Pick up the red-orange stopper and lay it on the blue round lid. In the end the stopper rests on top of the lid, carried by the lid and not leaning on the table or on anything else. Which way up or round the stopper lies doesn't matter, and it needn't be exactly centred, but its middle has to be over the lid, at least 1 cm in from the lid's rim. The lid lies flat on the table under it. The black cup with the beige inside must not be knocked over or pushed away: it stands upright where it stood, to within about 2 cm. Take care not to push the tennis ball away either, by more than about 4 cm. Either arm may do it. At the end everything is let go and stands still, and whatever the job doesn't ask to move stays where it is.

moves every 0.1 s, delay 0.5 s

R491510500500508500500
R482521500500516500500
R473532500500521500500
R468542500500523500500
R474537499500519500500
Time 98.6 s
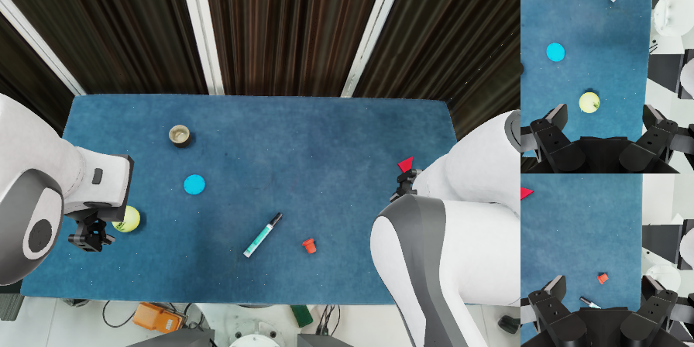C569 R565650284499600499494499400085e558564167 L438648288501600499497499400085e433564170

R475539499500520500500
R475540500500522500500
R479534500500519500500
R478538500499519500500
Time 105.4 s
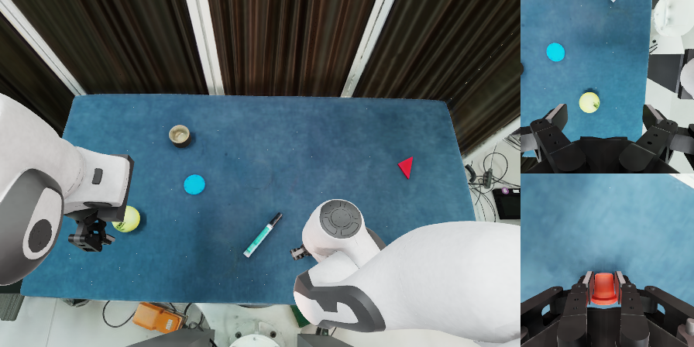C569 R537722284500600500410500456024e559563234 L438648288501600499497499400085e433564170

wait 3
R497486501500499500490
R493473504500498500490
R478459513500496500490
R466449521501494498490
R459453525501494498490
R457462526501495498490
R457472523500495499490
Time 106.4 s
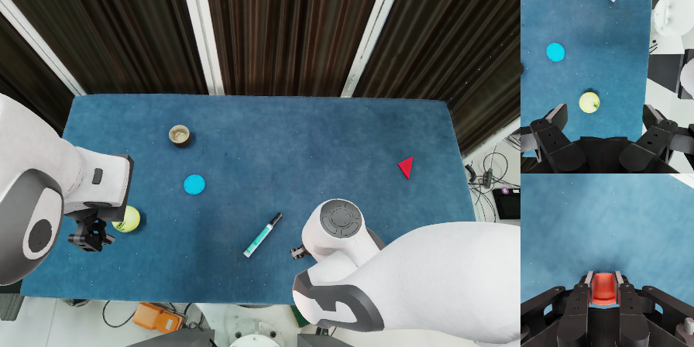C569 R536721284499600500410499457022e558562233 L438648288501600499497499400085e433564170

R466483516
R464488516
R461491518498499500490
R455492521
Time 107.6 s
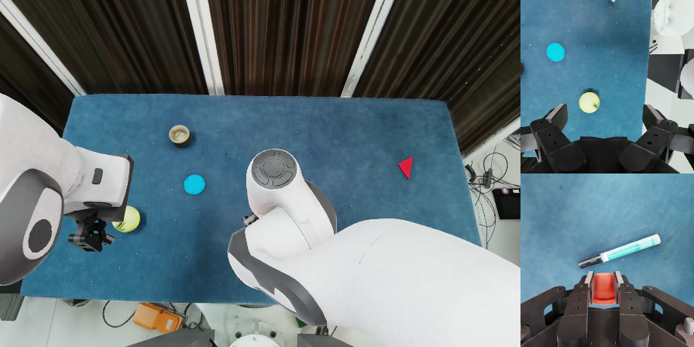C569 R507702301500600502414501449022e552560227 L438648288501600499497499400085e433564170

R462502521
R460504522498499500490
R459505524498499499490
R456506527498498499490
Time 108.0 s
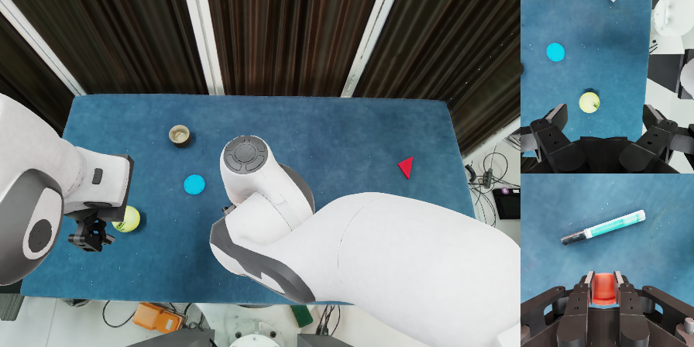C569 R496701306499600502415501447022e552563235 L438648288501600499497499400085e433564170

R462505522e480520524
R460507523e477522524
R461508523499499499490
R459508522
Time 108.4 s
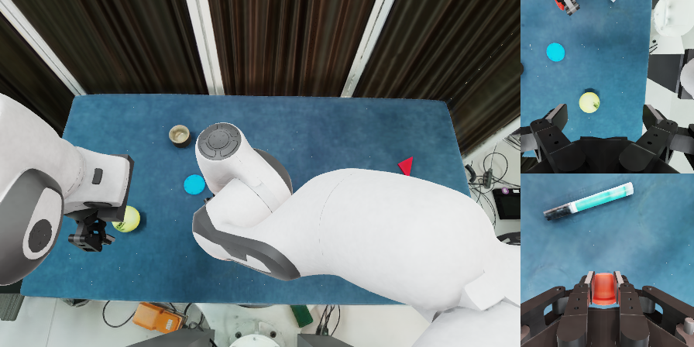C569 R486702312499600502416500445022e549567242 L438648288501600499497499400085e433564170

R461507521
R472505517
R477506515499500499490e481516511
R481507514e481514508
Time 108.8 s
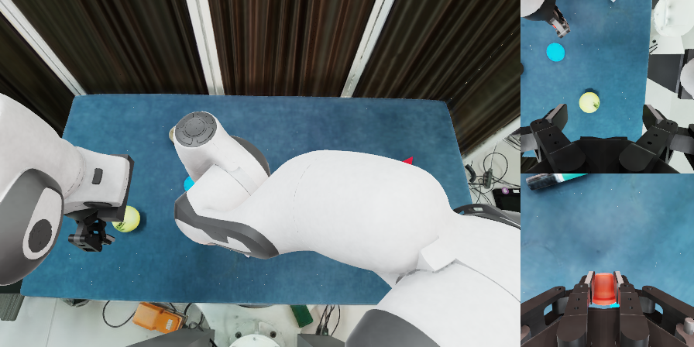C569 R476703317499600501418500443022e545573249 L438648288501600499497499400085e433564170

R482506512499499499490
R481504508
R482503507
R483502507
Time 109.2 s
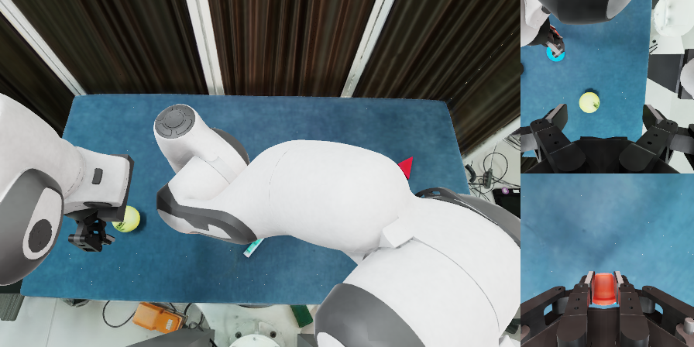C569 R467706322499600501418499443022e540578254 L438648288501600499497499400085e433564170

R484502507e485509502
R485501507499499500490e484509501
R485501505
R486499503
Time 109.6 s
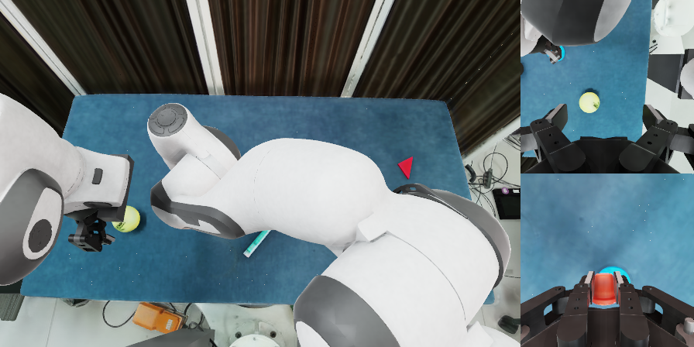C569 R464709324500600502418501442022e536581256 L438648288501600499497499400085e433564170

R489497503
R491497503
R492496503
R492496502
